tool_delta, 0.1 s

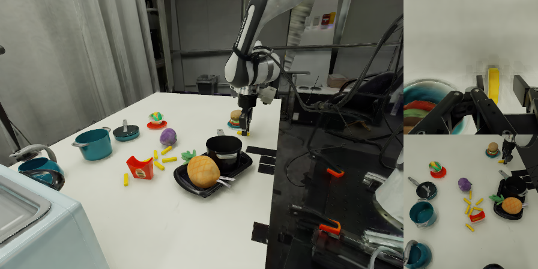R 164 386 745, 1 100 0, -42 0 -91, 42. Camera 407, -3 47 88, 100 6 0

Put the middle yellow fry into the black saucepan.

R491495506500499500500
